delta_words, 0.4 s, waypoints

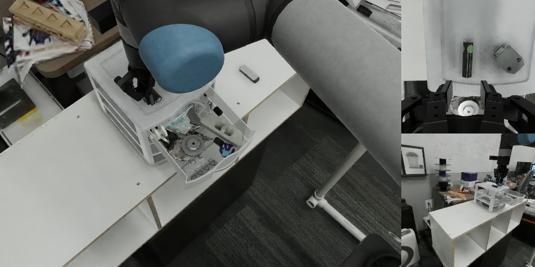R -68 561 368, 1 100 1, 75 -2 66, 35. Camera 785, 1 89 45, 100 -1 0

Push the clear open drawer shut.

R right 76 down 13 near 87 tipaway 23 ccw 13 tipright 12 open 1
